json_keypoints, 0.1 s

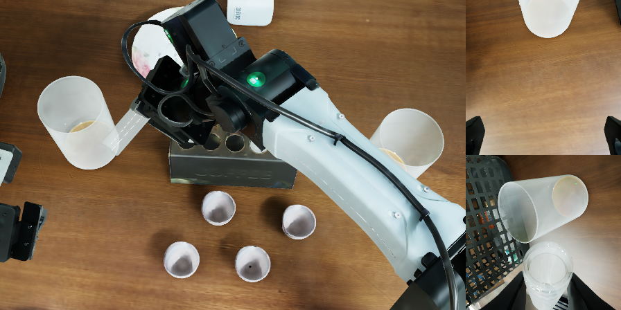R 321 95 234, 22 63 -74, -29 -68 -67, 29. L 193 269 195, 48 -11 -87, -23 -97 0, 87. Camera 4 3 856, 38 -4 -92, 1 -100 4
{"right": {"points": [294.7, 19.0, 323.7, 328.3, 111.4, 250.7, 314.2, 78.2, 218.2]}, "left": {"points": [135.6, 283.0, 299.2, 181.1, 217.2, 194.9, 205.7, 321.7, 194.9]}}

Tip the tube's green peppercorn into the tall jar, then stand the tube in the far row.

{"right": {"points": [255.9, -9.1, 331.6, 318.9, 56.7, 250.4, 319.3, 17.3, 230.7]}, "left": {"points": [135.7, 283.1, 299.2, 181.0, 216.6, 195.0, 205.8, 322.2, 194.9]}}
